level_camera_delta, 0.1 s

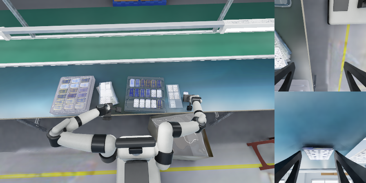R 463 1250 624, 3 83 55, -100 0 5, 58. L -238 1111 407, 2 100 -1, 2 -1 -100, 89. Camera 1264, -1 87 48, 100 1 0

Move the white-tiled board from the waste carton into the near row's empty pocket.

R500500500501500501499 L500500500
